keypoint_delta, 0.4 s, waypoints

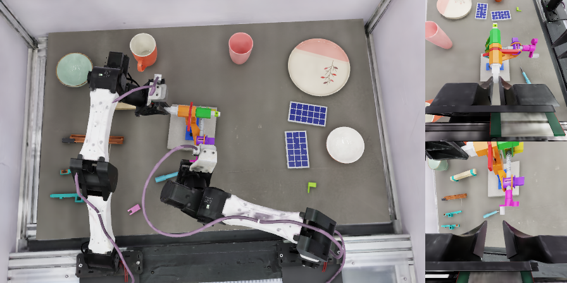R -72 1267 247, -14 64 75, 96 29 -7, 37. L -141 1258 435, 85 52 -9, -9 -4 -100, 13. Camera 1441, 0 97 26, 100 0 0

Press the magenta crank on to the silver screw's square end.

R501513505503499503512497502 L500500500501500513498499488
